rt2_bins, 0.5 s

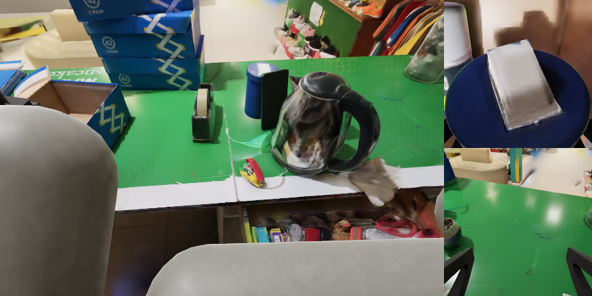R 444 -554 239, 88 38 -30, 39 -92 -2, 89. L 393 482 103, 1 10 -100, -99 11 0, 83. Base. Camera 63 63 446, 67 -2 -74, -3 -100 0

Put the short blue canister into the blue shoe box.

0 128 128 128 128 128 128 2 130 127 105 128 127 127 39 128 128 128
